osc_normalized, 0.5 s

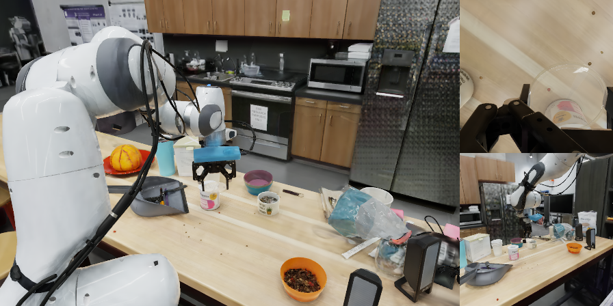R 575 131 137, -6 -4 -100, -53 85 -1, 77. Camera -152 -312 679, 80 42 -43, 45 -89 -3

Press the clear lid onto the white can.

[0.223, 0.213, -0.024, -0.040, 0.058, -0.192, 0.16]
